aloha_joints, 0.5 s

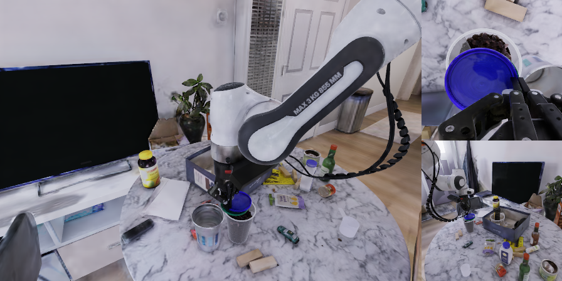R joints 17 31 8 -107 -8 137 34, 580 259 153, -2 -1 -100, 9 100 -2, 4. Camera 291 609 589, 64 -63 -45, -70 -71 -1
[0.289, 0.535, 0.141, -1.862, -0.143, 2.396, 0.592, 0.04]

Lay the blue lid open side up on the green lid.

[0.290, 0.546, 0.138, -1.863, -0.144, 2.432, 0.597, 0.00]
